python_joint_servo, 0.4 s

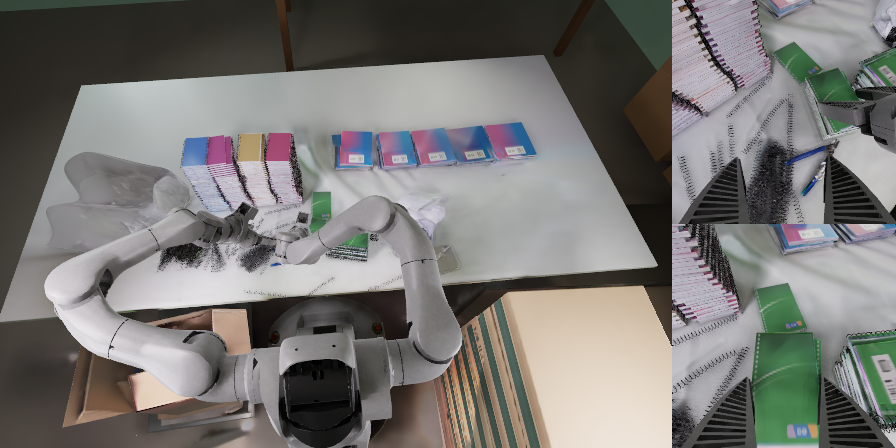R joints 29 1 -130 -101 169 41 -62, 538 20 79, 53 -18 -83, -33 -94 0, 76. L joints -53 68 140 -120 -101 39 10, 515 187 152, 36 -30 -88, -62 -78 1, 94. Camera -99 -31 1310, 48 -3 -88, -9 -100 -1
right.servo_j([0.502, 0.023, -2.268, -1.771, 2.947, 0.723, -1.089])
right.gripper.move(0.076)
left.servo_j([-0.919, 1.181, 2.435, -2.097, -1.761, 0.684, 0.176])
left.gripper.move(0.094)

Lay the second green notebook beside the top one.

right.servo_j([0.650, -0.103, -2.260, -1.909, 2.929, 0.578, -1.054])
right.gripper.move(0.069)
left.gripper.move(0.096)
